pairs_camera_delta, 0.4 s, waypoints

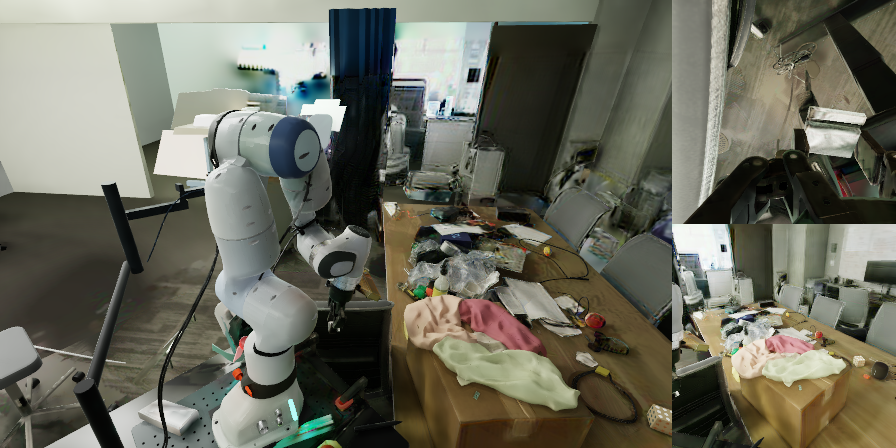R -14 319 1060, -21 88 42, 21 46 -86, 41. Camera 1097, 0 -90 -44

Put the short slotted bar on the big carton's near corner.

position x=+138 y=+14 z=-74 rotation rx=-0.2 ry=+28.1 rz=+14.7 grip=-40
